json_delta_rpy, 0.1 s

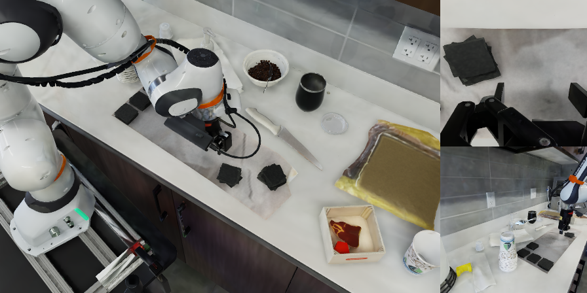R 396 -150 61, 1 -2 -100, -15 99 -2, 75. Camera -50 -661 1043, 39 41 -82, 72 -69 0

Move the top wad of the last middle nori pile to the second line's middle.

{"arm": {"position": {"x": -0.4, "y": -2.5, "z": 0.2}, "grip": 0.88}}
